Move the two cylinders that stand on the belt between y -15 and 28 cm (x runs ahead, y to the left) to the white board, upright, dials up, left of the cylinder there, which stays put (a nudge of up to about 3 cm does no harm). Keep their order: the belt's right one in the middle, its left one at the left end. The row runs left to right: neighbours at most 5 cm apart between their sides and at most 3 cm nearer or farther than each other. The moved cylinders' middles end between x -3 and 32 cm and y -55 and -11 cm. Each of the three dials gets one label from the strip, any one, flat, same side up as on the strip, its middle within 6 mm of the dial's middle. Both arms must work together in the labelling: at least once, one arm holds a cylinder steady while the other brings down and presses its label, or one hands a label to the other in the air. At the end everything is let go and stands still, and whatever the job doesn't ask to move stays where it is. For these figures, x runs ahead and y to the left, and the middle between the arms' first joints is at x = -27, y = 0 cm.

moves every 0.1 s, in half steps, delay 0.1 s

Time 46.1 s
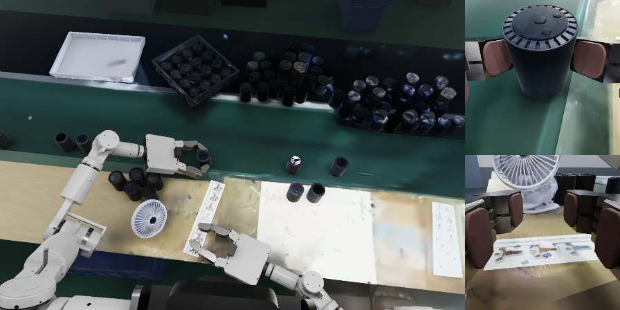C561 R466799329411506546546503589056e613772216 L474807413583553515515504401037e365742318

hold
R500500500500500500506
hold
hold
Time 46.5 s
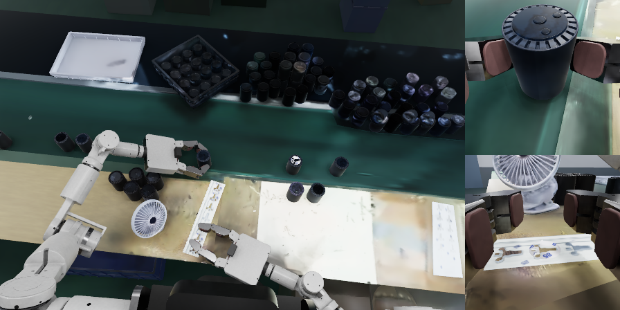C561 R466799329411506546546503589052e613772216 L474807413583553515515504401037e365742318

hold
R500500500500500500505
hold
hold
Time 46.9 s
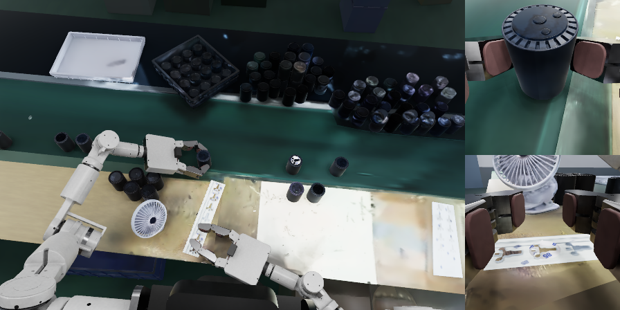C561 R466799329411506546546503589051e613772216 L474807413583553515515504401037e365742318

R500500500500500500507
hold
hold
R500500500500500500506
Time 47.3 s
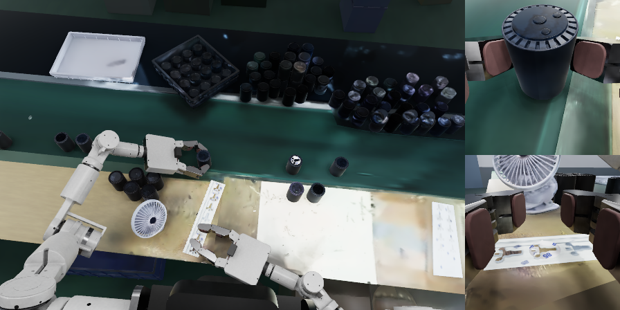C561 R466799329411506546546503589057e613772216 L474807413583553515515504401037e365742318

hold
hold
hold
hold
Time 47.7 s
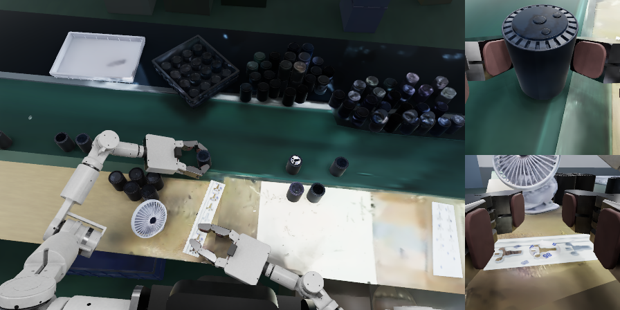C561 R466799329411506546546503589058e613772216 L474807413583553515515504401037e365742318

hold
hold
R500500500500500500507
hold
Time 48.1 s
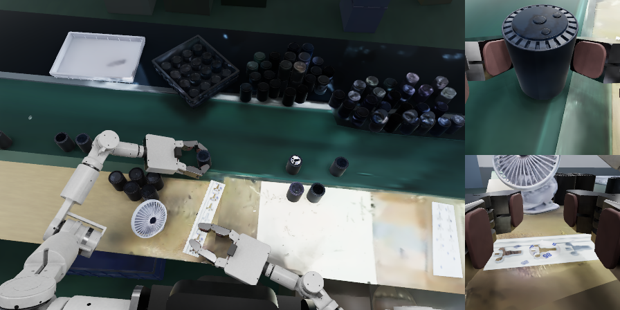C561 R466799329411506546546503589057e613772216 L474807413583553515515504401037e365742318

hold
hold
hold
hold
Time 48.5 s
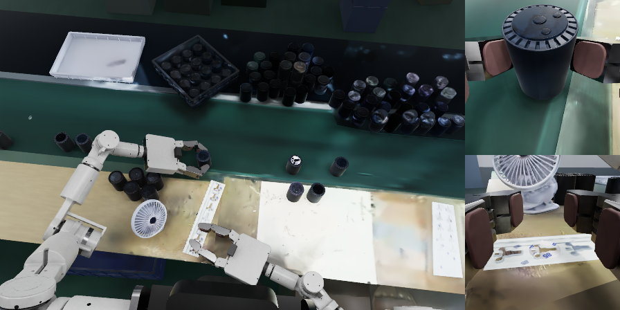C561 R466799329411506546546503589052e613772216 L474807413583553515515504401037e365742318

hold
hold
hold
hold
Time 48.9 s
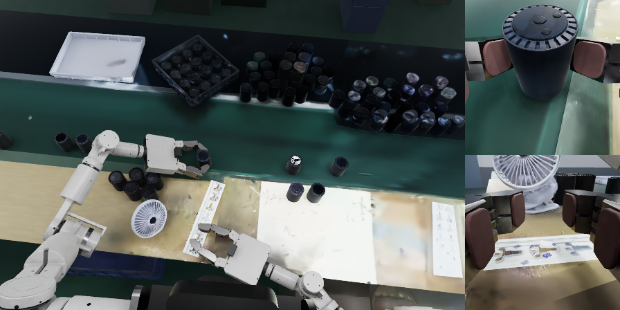C561 R466799329411506546546503589052e613772216 L474807413583553515515504401037e365742318

R500498500500500500506
hold
L509464497
R500500500500500500505 L517428497
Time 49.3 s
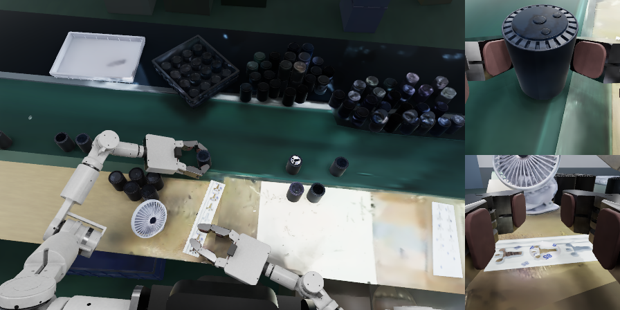C561 R466799329411506546546504589057e613772216 L475805412583553514516502401037e365743318

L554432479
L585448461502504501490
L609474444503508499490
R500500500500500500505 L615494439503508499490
